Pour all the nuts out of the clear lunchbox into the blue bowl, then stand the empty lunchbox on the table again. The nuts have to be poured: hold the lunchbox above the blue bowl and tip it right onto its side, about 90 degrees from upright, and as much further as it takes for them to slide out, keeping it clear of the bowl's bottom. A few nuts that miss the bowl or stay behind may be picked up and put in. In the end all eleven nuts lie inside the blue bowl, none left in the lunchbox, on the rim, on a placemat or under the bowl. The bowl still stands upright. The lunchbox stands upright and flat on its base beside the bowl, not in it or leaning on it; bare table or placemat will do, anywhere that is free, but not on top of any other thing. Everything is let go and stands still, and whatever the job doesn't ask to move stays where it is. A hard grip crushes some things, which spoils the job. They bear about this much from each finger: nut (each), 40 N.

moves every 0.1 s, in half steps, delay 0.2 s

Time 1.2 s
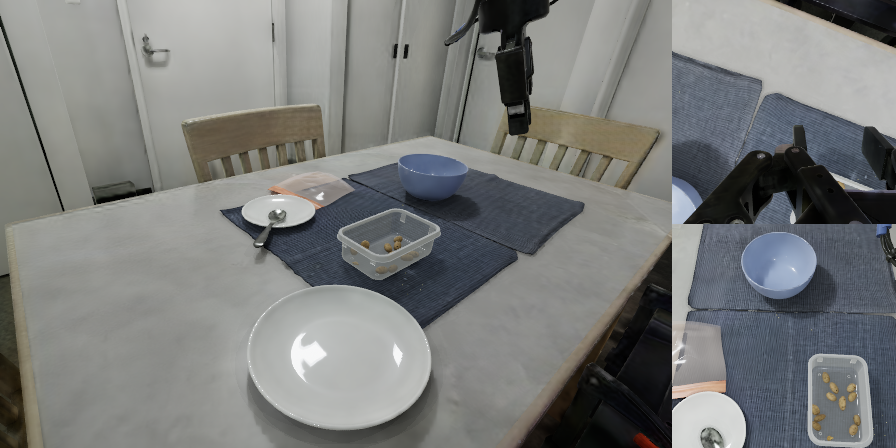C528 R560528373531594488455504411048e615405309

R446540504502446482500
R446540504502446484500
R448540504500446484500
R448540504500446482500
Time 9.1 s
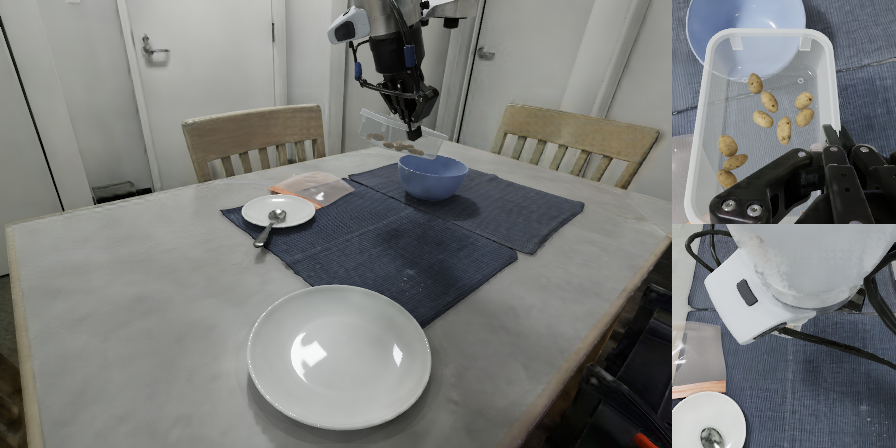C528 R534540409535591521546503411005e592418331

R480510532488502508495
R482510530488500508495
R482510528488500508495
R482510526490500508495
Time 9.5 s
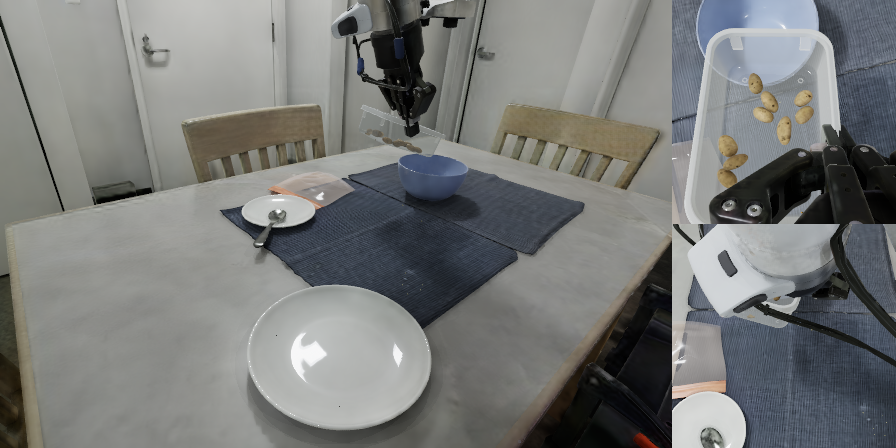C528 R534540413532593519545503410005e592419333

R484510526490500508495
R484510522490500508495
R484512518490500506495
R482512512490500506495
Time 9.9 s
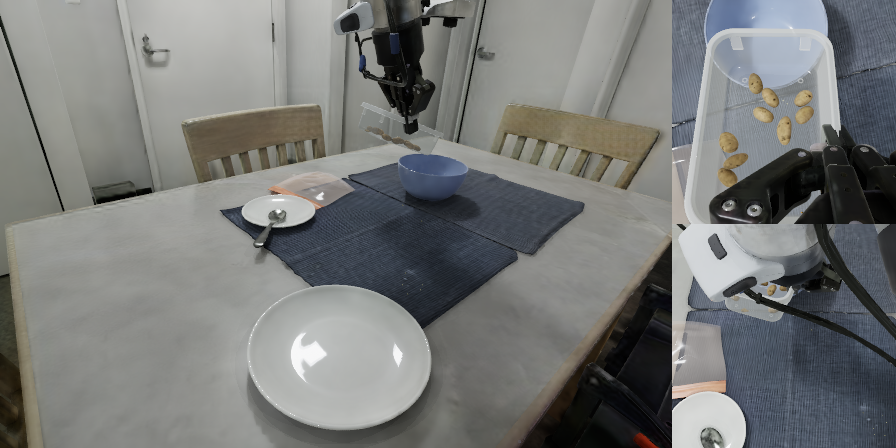C528 R534539416530594517544503410005e592419334

R482512508490500506495
R482512506492500504495
R482512508492498504495
R484510508494498504495
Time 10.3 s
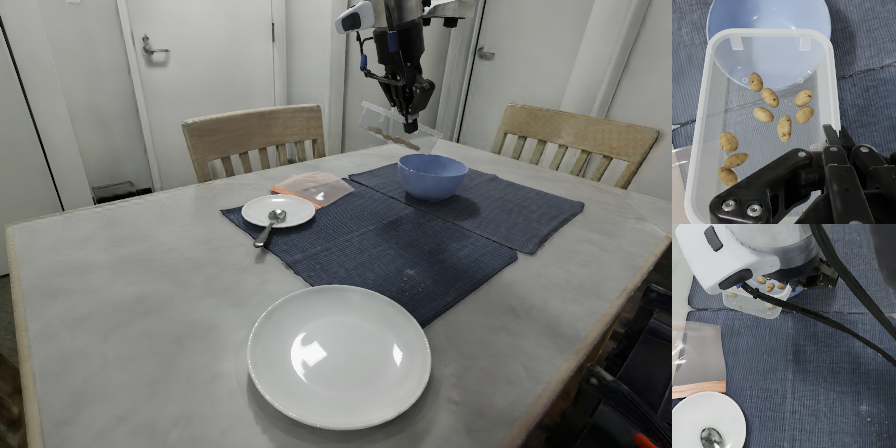C528 R534539417529594516544502410005e592420335

R490508506
R494504502
hold
R498498496
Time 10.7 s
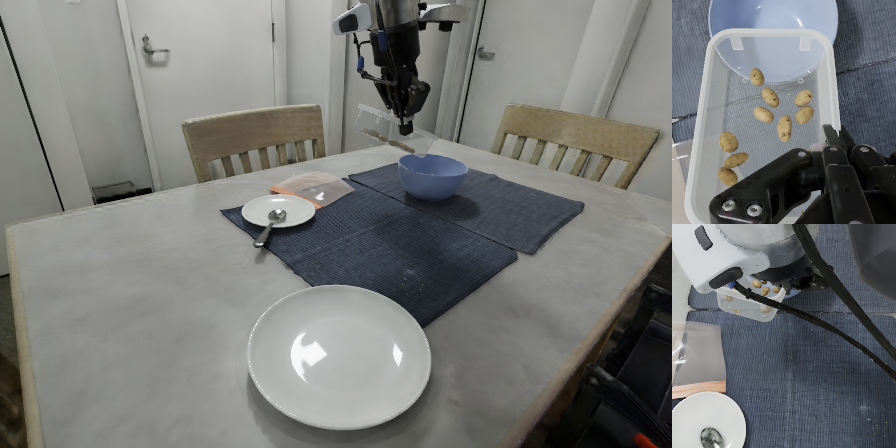C528 R532541419528595514544500410005e591421337

R500496494
R502496496
R504496496
R504496498
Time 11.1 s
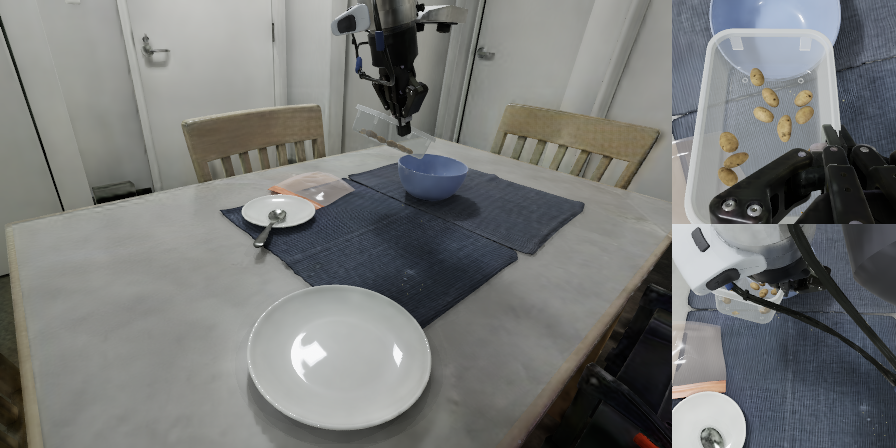C528 R531541418527595514544500410005e591421337

R504496498
R504496498
R504496496
R504498496
R504498496
R504498496
R504498496
R504498496
R504498496
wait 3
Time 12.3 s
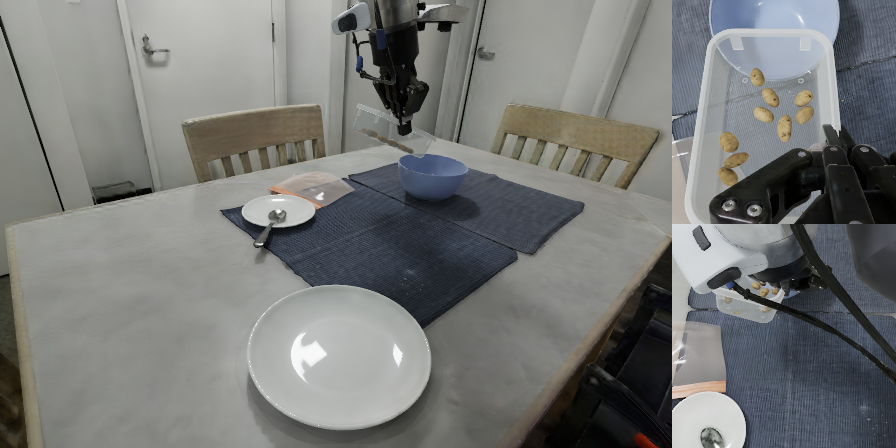C528 R532541418527595514544500410005e591421337

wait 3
R500498502496502506495
R502494504492500516495
R508488508484500530495
R514482514480498542495
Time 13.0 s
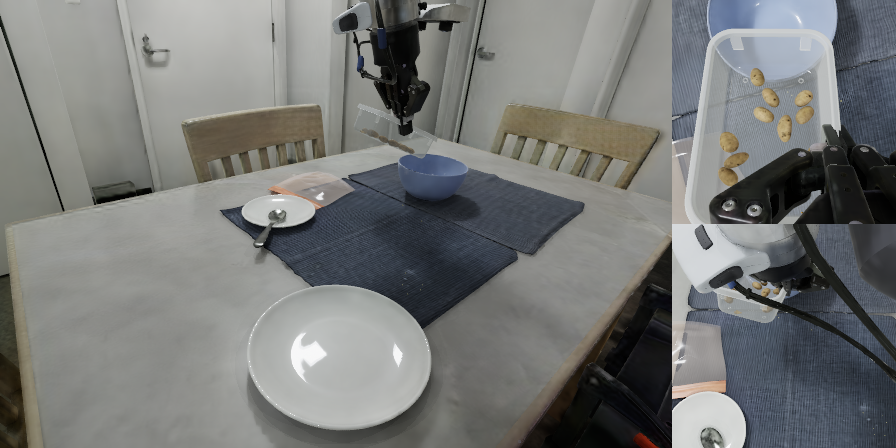C528 R532541418526596513544500410005e592421337

R522480518478498548495
R526480520478498550495
R526484518478498550495
R524488518480498552495
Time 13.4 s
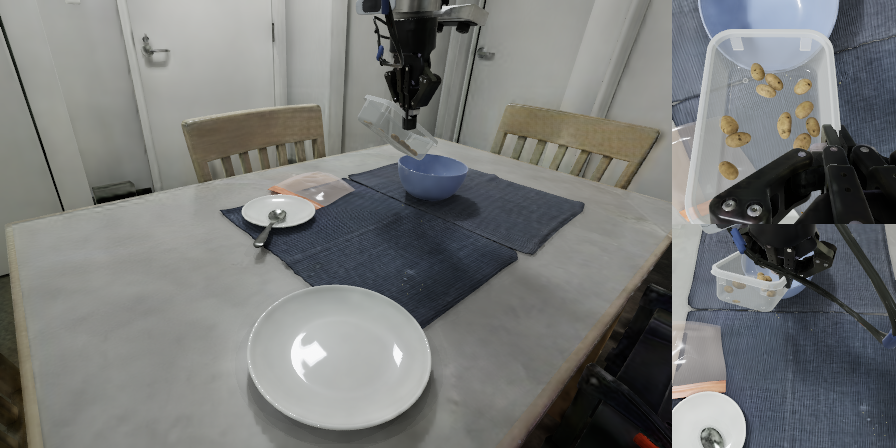C528 R534538419508600501542498409005e598418337

R524492520480496552495
R526496522482496552495
R528500522482496552495
R528502520480498552495
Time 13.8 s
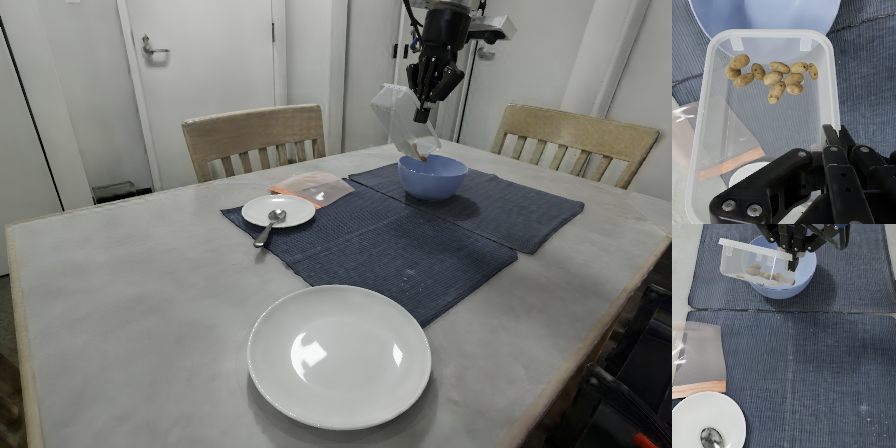C528 R539536422482598488542497409005e605417339

R526504520478496552495
R524508522478496552495
R522510528478496552495
R518510534478496554495
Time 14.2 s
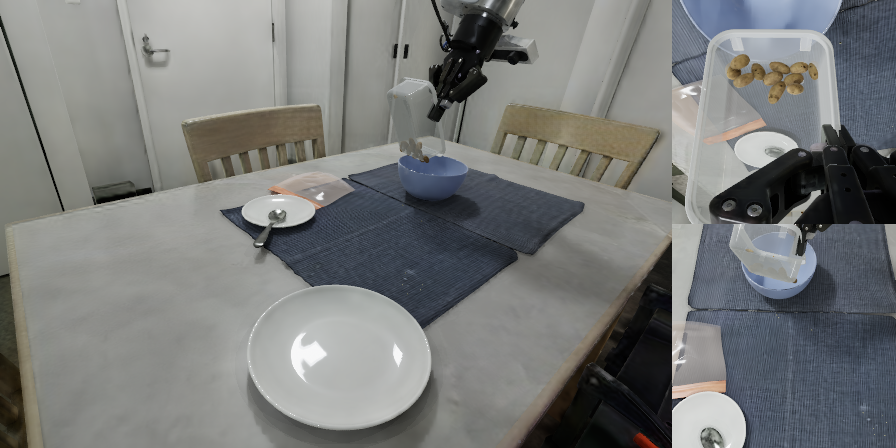C528 R545535423458588478542497409005e612417342

R516508538478496556495
R518506542478498556495
R518506544478498556495
R520504544480498556495
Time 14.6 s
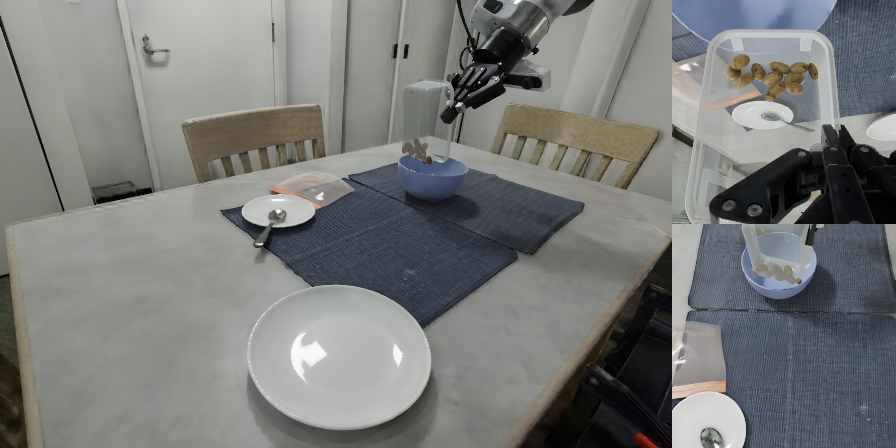C528 R551536424438572468543496410005e618422349

R518506544482498554495
R518508544482500552495
R518512542482500550495
R516514540484500546495
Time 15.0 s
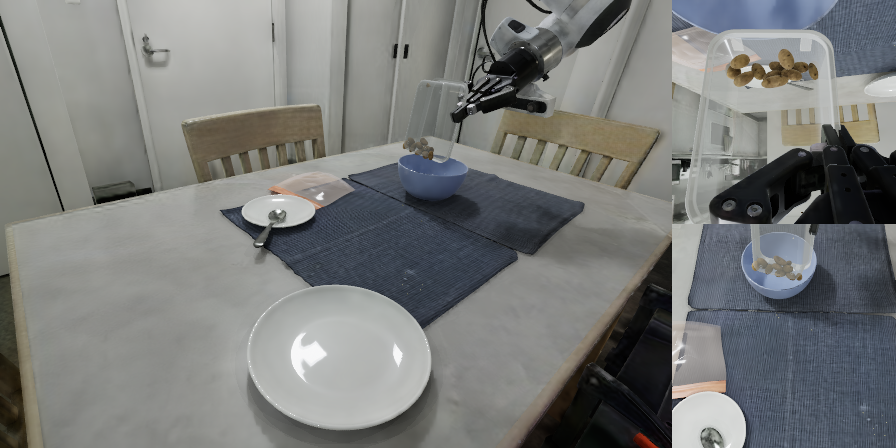C528 R556535427423550461544496410005e626430359

R510514536490500536495
R508514532492500532495
R506512530492498528495
R508510528492498528495
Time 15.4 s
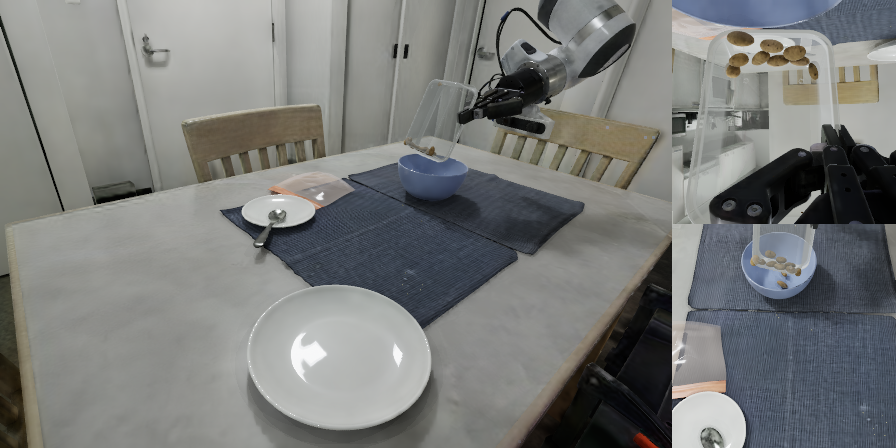C528 R559536430415531457544496410005e632440366

R508512526494500524495
R510514526494500524495
R512516524494502526495
R510516522494502524495
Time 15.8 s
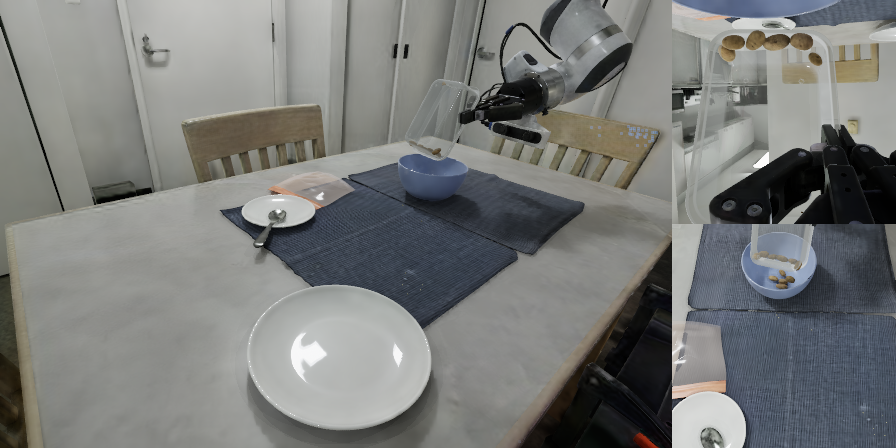C528 R560536431413521455545497411005e635446370

R508516520496502518495
R504516518500500512495
R500512516502500508495
R500510514502500508495
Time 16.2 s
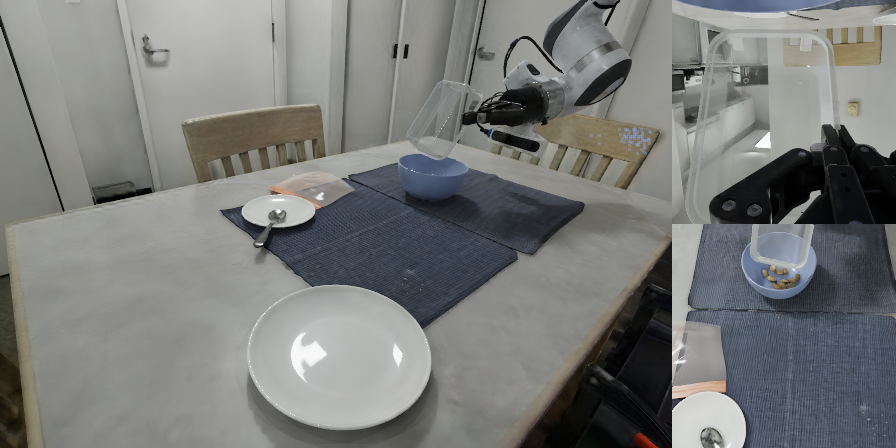C528 R562536432411512455545497411005e638452373

R500510512502500506495
R502512510
R500512506
R500508502
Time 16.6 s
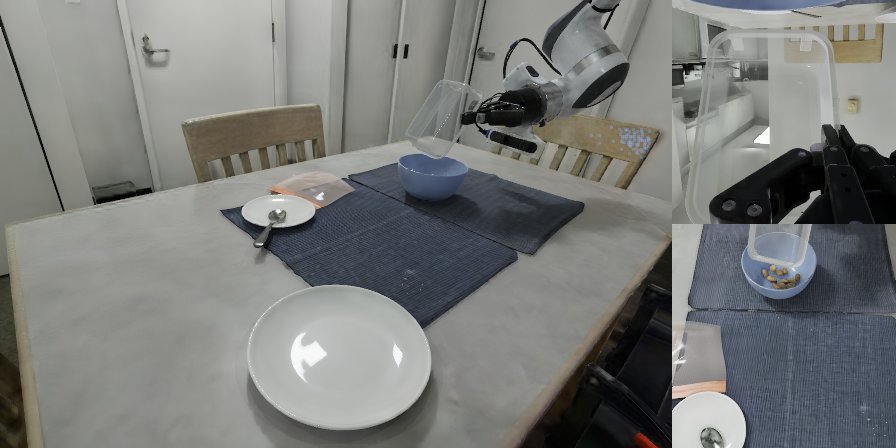C528 R562537434411511455545498411005e638454373

hold
hold
hold
hold
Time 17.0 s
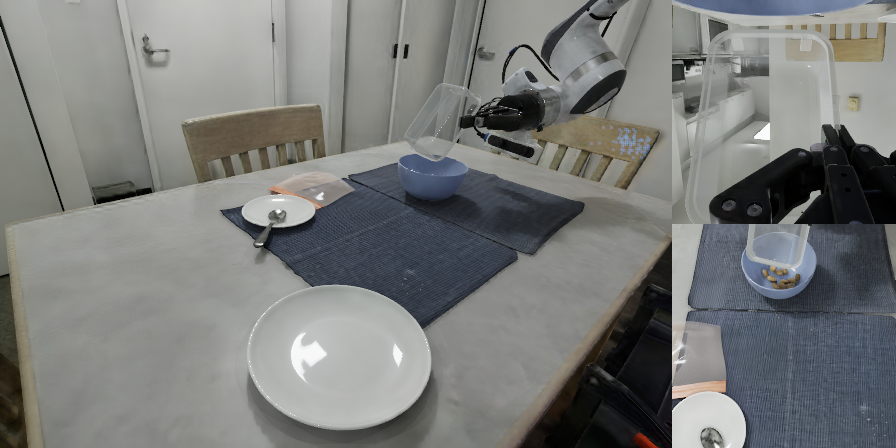C528 R562538434411509456545499410005e638456374

hold
hold
hold
hold
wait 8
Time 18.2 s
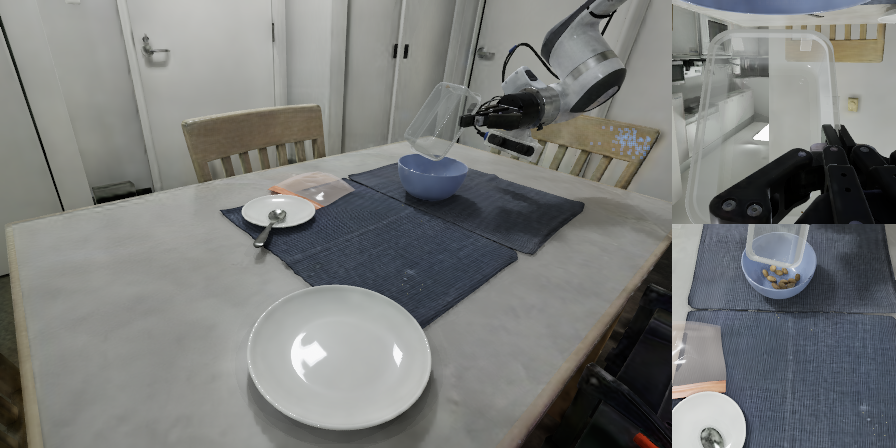C528 R562538434411509455545500411005e638456374

hold
hold
hold
hold
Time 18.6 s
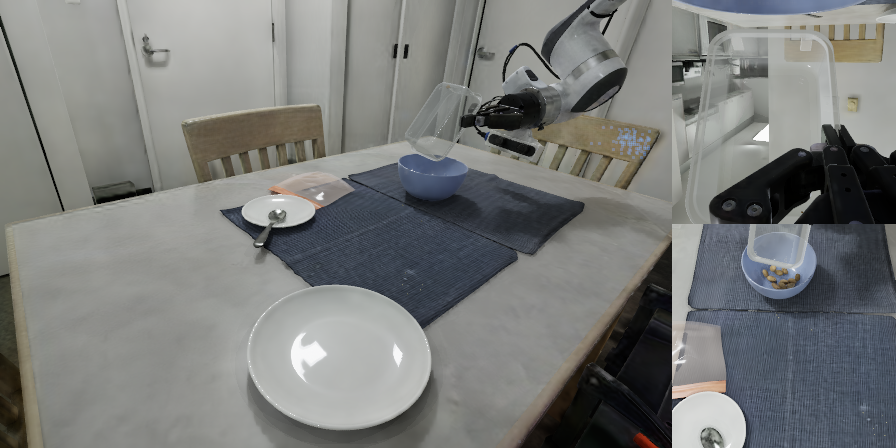C528 R562538434411510455545499411005e638455374

R492494490504500492495
R484490476508500482495
R472486456516500468495
R464482440522498456495
R463480420528496448495
R465482408530494444495
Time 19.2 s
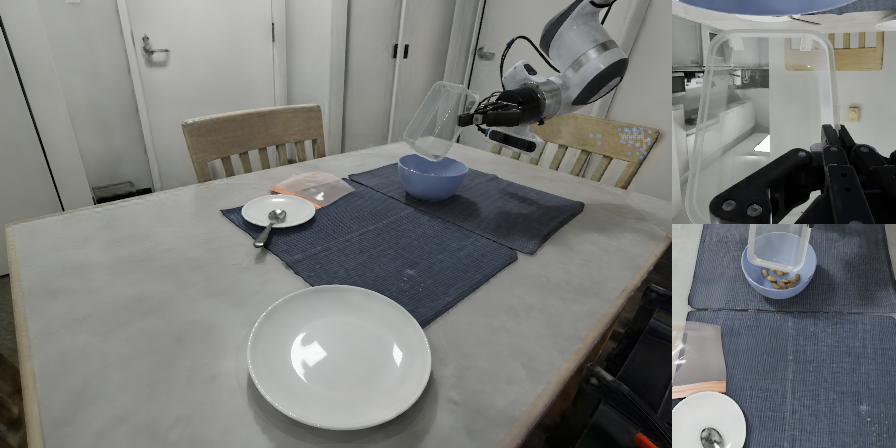C528 R559537432412517456544498410005e635448371

R469488396530492442495
R473494392530492440495
R489500420522494456495
R491502422522494456495
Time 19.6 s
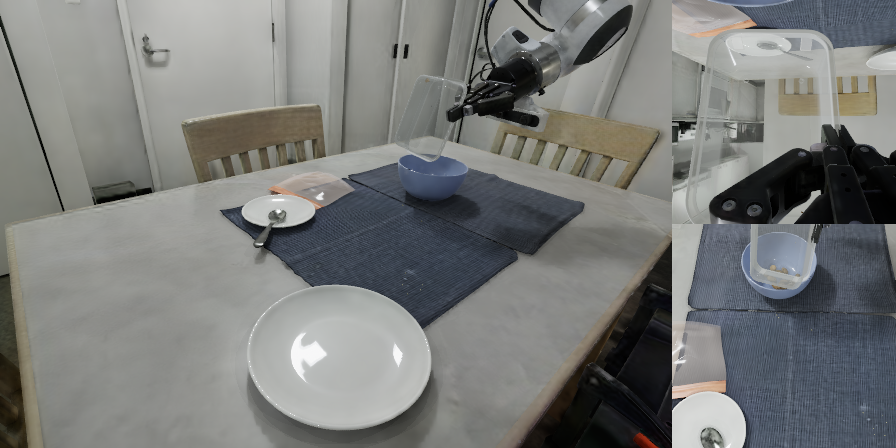C528 R551533421419542459545500411005e626430358

R491504424522494454495
R494508442518494462495
R484506436520492460495
R477504432524492456495
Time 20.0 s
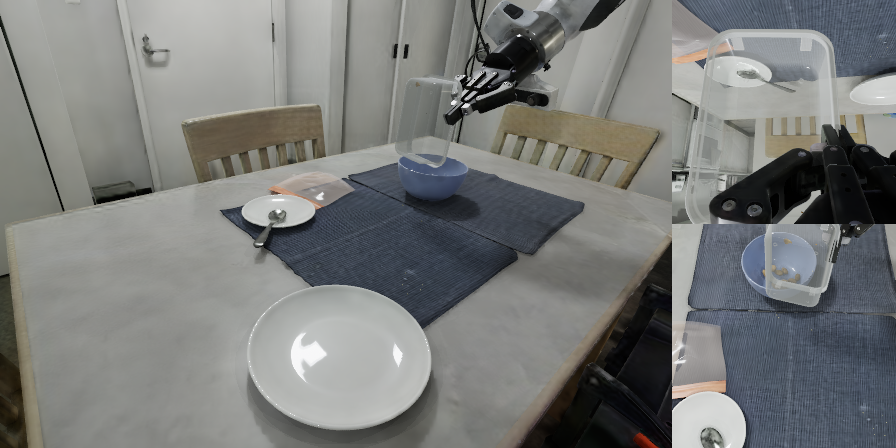C528 R547533410431562463547500412005e619418344

R471508424528490450495
R465506418532490446495
R465504418534490446495
R467504424536490448495
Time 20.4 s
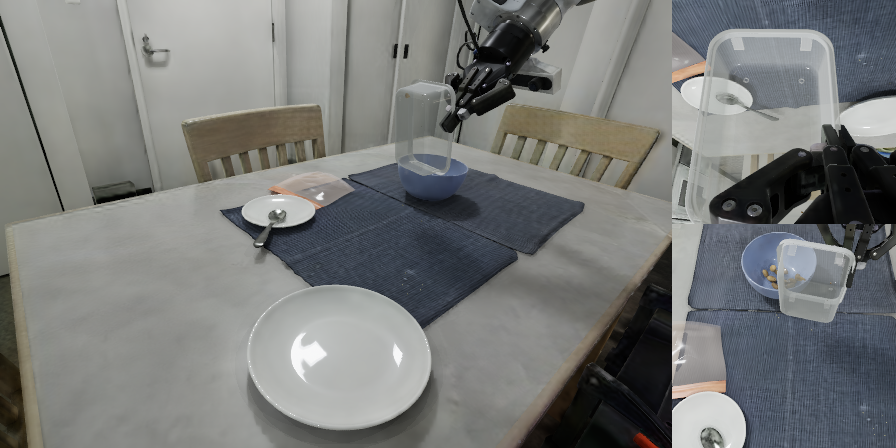C528 R543534399446578468550499414005e615412332

R471508432536490448495
R472512440536490450495
R472516448536490452495
R468518452536490454495
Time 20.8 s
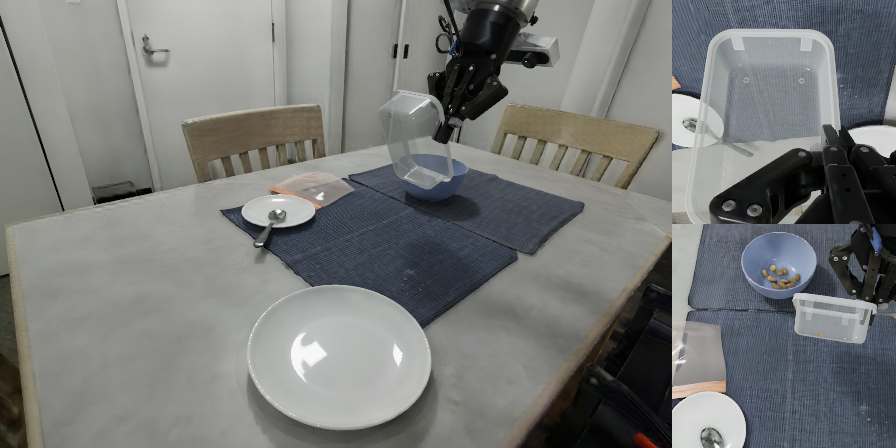C528 R538536386470593479554498416005e611408319

R466520460538492456495
R462522464538492456495
R460526470538490458495
R458530472538490460495
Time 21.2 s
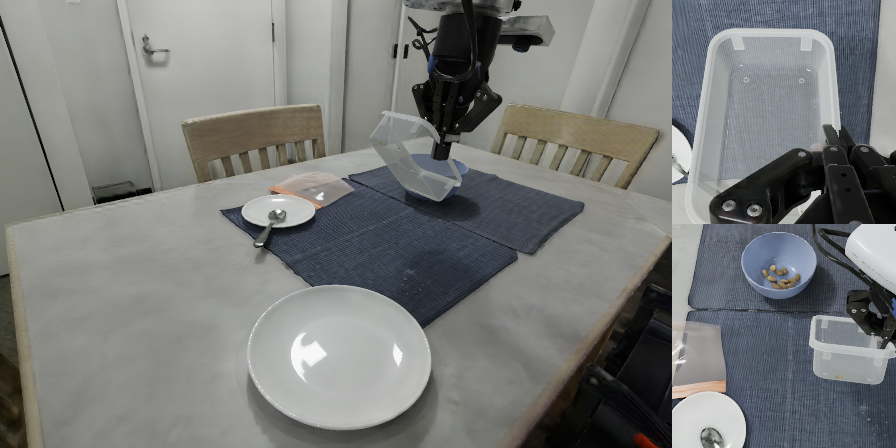C528 R536540376496600494558497418005e609407313

R458538476536490460495
R456542482534490460495
R452546492534492462495
R448550496534492462495
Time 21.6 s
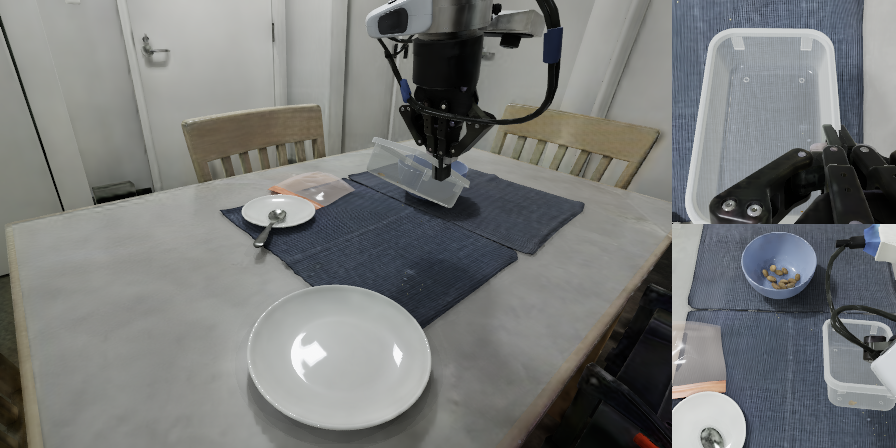C528 R536544370520597514561499421005e605408315

R446562500536492462495
R446576502536492464495
R446588508530494472495
R446596510522496480495
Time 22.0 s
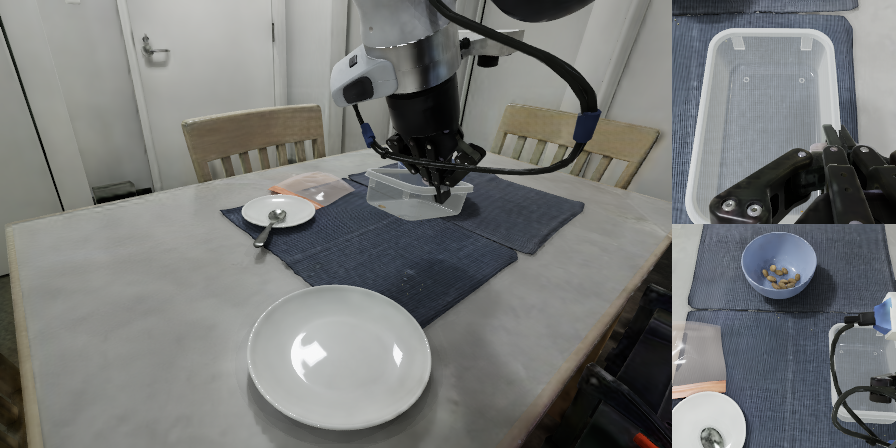C528 R536551366540586531565498424005e596413322

R450590516514498490495
R452580520510500498495
R456564520508500502495
R456550520506498504495
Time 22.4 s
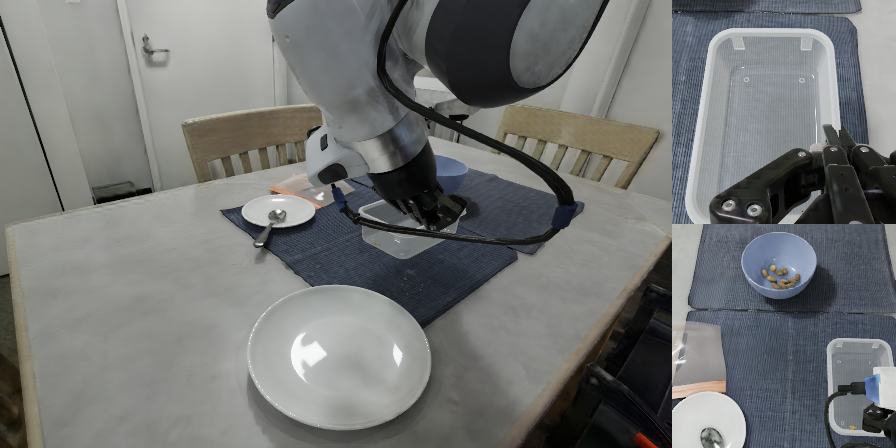C528 R535563364549577540566497425005e583422330

R456540516506498504495
R456534514506496506495
R458530512506496506495
R458530510506496506495
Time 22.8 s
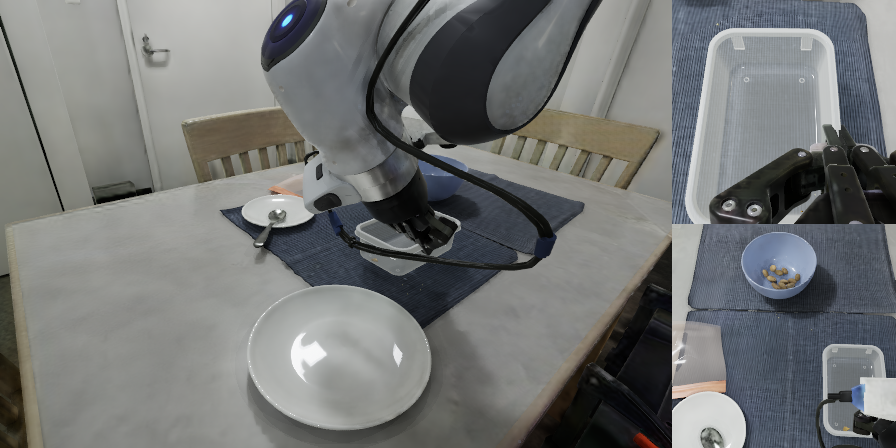C528 R535569365551576540565496424005e579427334

R458524510504498506495
R458520510504498506495
R458516512504496506495
R460514512504496506495
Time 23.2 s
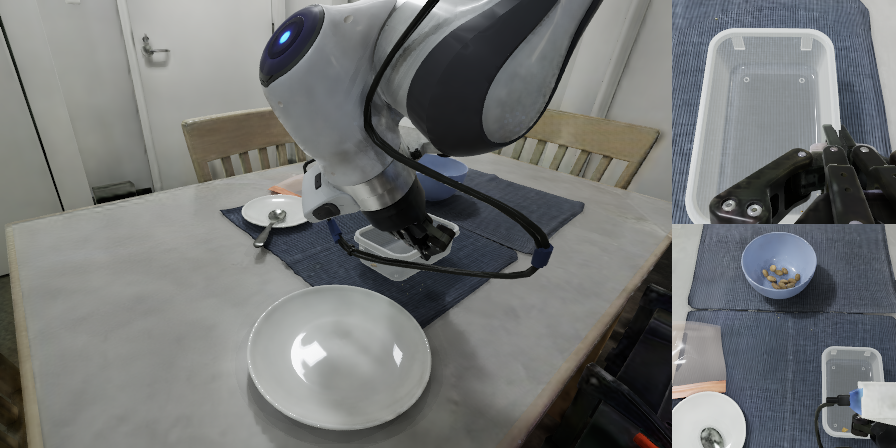C528 R535571365551576540565496424005e578428334

R460514510504496506495
R460514510504496506495
R466514508504498506531
R476512504502498504531
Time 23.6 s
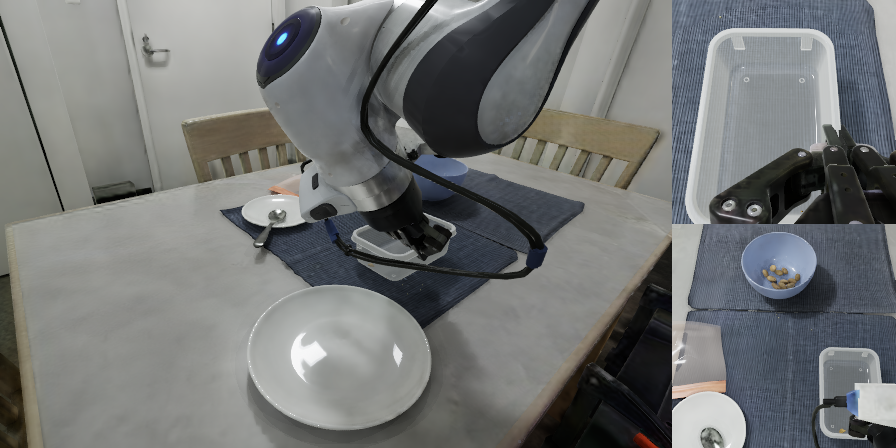C528 R533572366550576541565497424005e577429335

R488508500502500502530
R494504498500500502521
R500498496500500500512
R502496498
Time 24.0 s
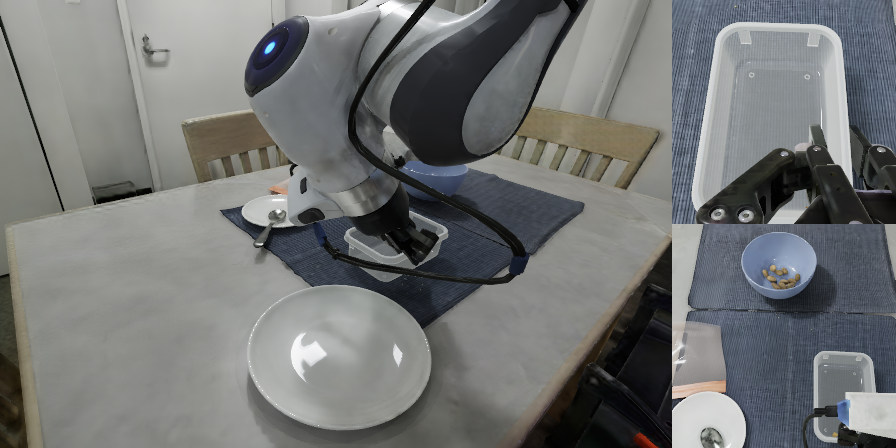C528 R530574367548577542566500425028e575431336

R504494498
R504494500
R506494500
R506494502
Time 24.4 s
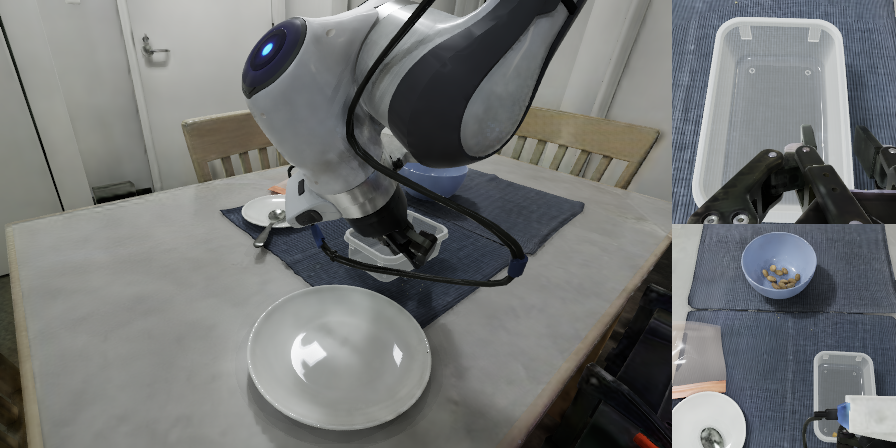C528 R529574366548577542566500425036e575432336

R506494502
R504496502
R504496500
R504466500
R502438500
R506394510500500500512
R514360516498500500512
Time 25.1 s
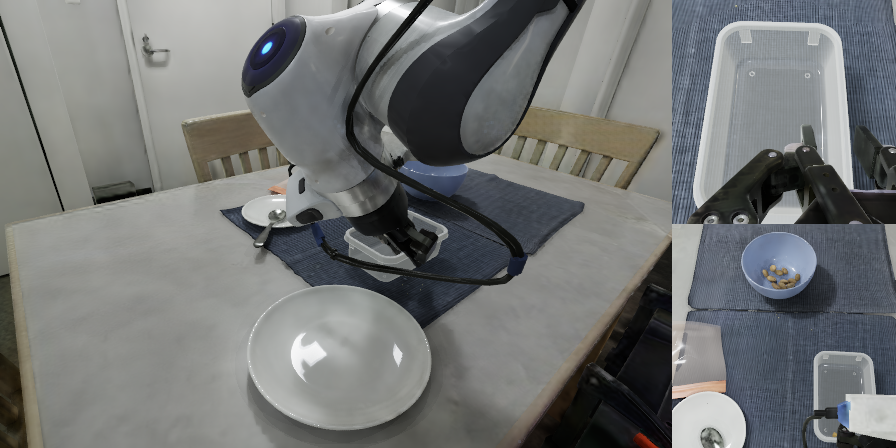C528 R529573367548576543566500425036e576431336

R530358548496500500530
R543368576494500500521
R551408586494500500540
R551446582492500500532
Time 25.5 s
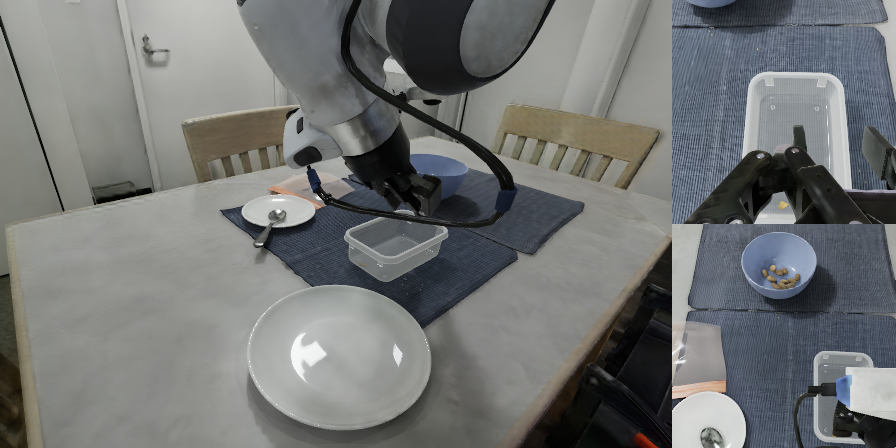C528 R529555373548576545566502425052e583423331

R544476566492500500523
R530494550492500502515
R514500530492498502507
R508502526494496502500
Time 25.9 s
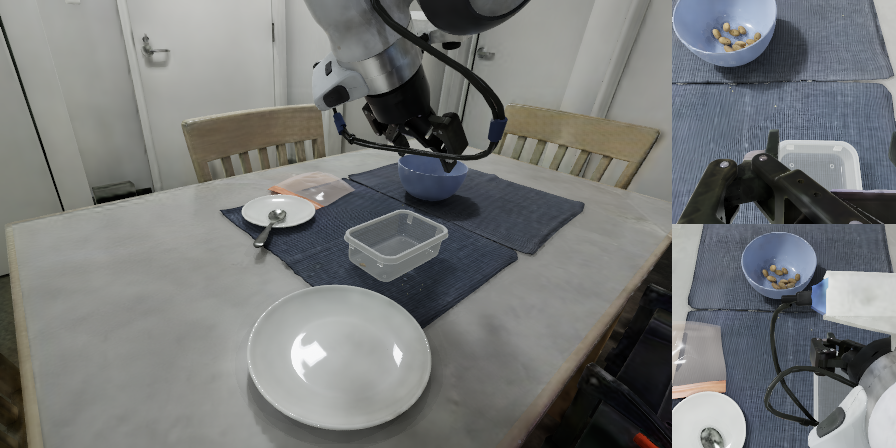C528 R536544387550575544565502424085e591417329

R502500526494496504500
R500500528494496504500
R500500530496496504500
R498500528496496504500
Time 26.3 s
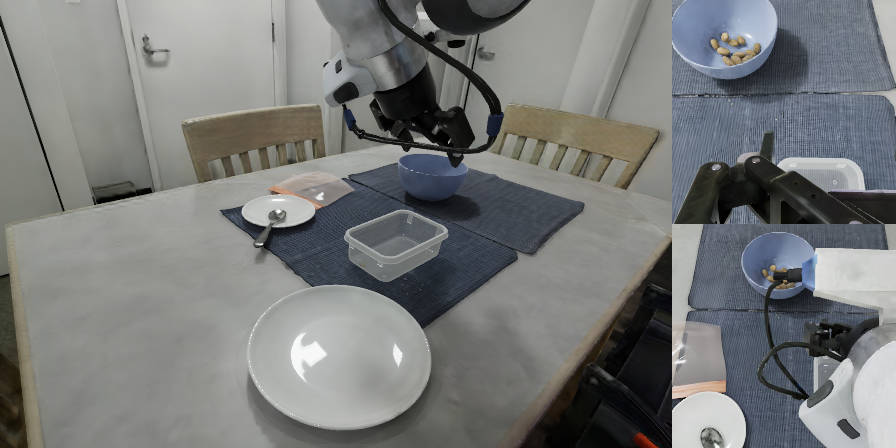C528 R539544391550575543564500424088e592417330

R496500526496494504500
R494500526496494504500
R494500528496494504500
R494500524498494504500
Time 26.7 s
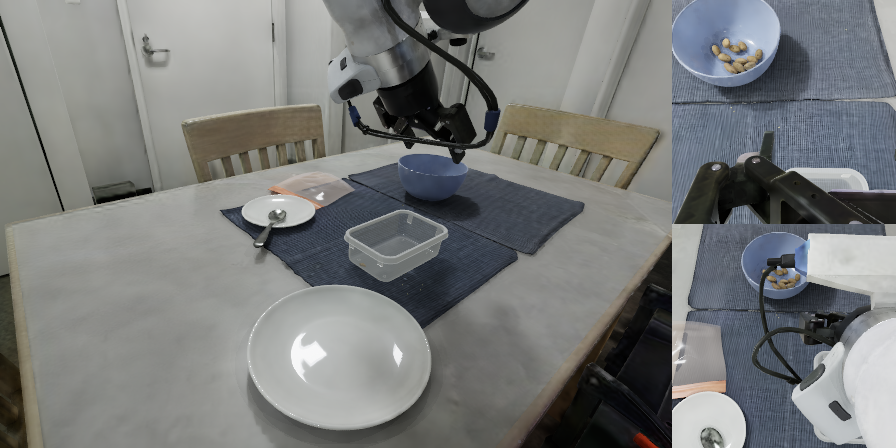C528 R541543394551575542564500423088e593417330

R492500518498494504500
R490502514498494504500
R490502510498494504500
R490502510498494504500
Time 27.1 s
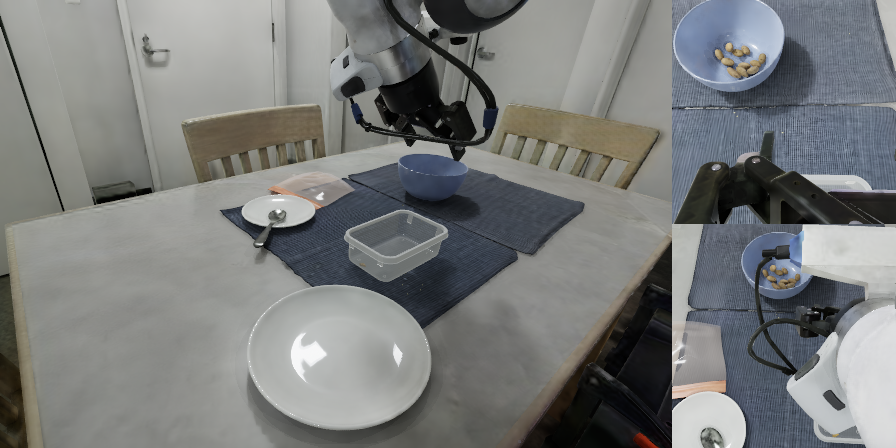C528 R541543396550576542564500423088e593417331

R490502510496494504500
R494500508
R496500504
hold
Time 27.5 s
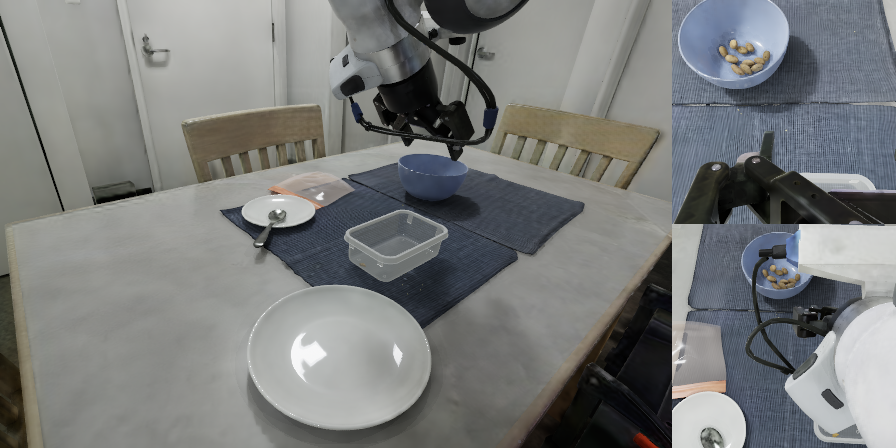C528 R540543397549576542566500424088e593417331

hold
R498500496
R500500496
hold
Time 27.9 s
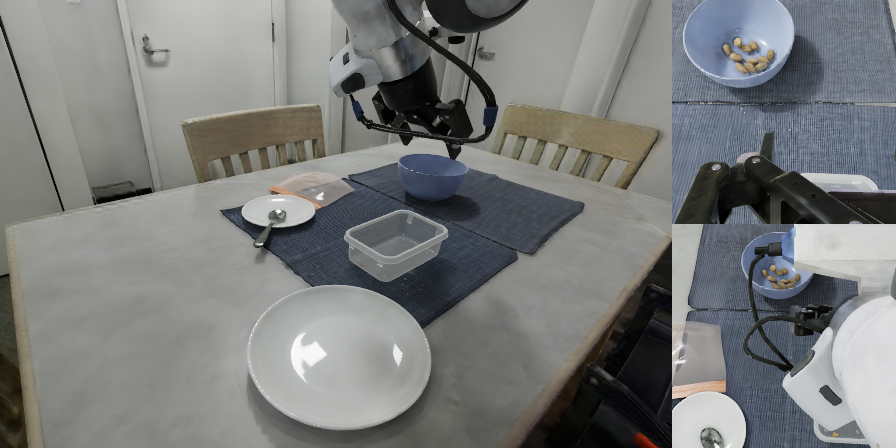C528 R540543398548577542567500425088e593417331

hold
hold
hold
hold
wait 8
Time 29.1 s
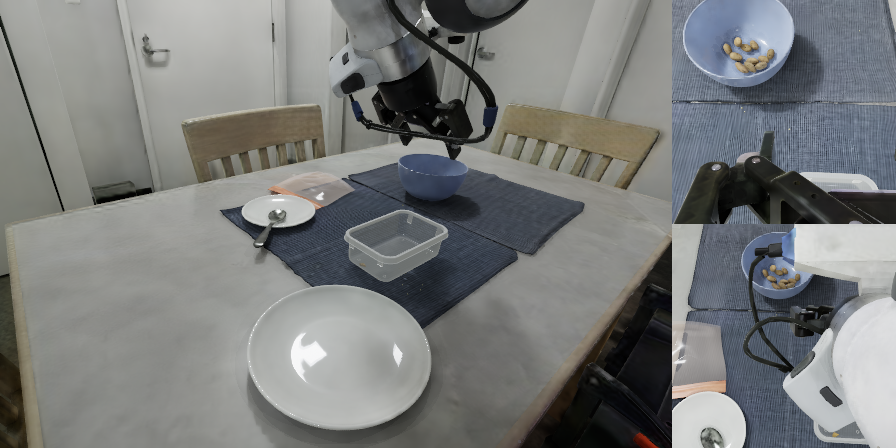C528 R540543397548577542566500425088e593417330

hold
